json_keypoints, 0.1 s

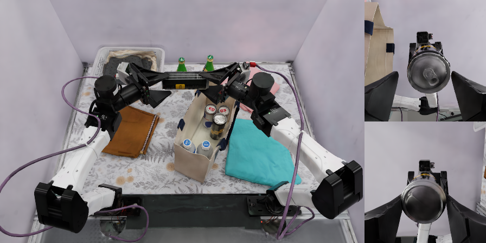R 315 -25 385, 63 77 -2, -5 1 -100, 58. L 305 95 381, 61 -79 -2, 3 0 100, 80. Camera -193 39 971, 52 0 -86, 0 -100 -1
{"right": {"points": [238.6, -117.5, 387.4, 316.5, -25.2, 423.8, 312.9, -24.3, 346.2]}, "left": {"points": [231.2, 189.3, 383.7, 306.6, 94.6, 431.1, 303.3, 94.8, 331.0]}}

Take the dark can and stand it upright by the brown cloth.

{"right": {"points": [238.6, -117.5, 387.2, 315.5, -25.0, 403.3, 313.8, -24.5, 366.2]}, "left": {"points": [233.7, 179.6, 385.8, 312.1, 87.6, 433.4, 309.6, 87.7, 334.2]}}
